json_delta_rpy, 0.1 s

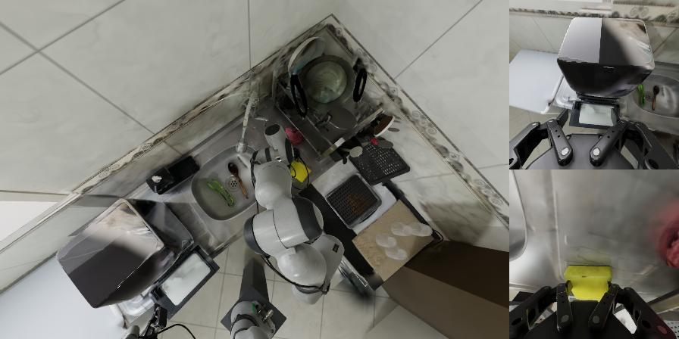R 299 -521 145, -50 -3 -87, 7 -100 0, 68. L 352 269 543, 51 3 -86, 1 -100 -3, 90. Camera 325 -225 1315, 11 -12 -99, -75 -66 0

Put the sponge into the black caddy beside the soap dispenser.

{"right": {"position": {"x": -0.1, "y": 0.2, "z": -0.4}, "grip": 0.31}}
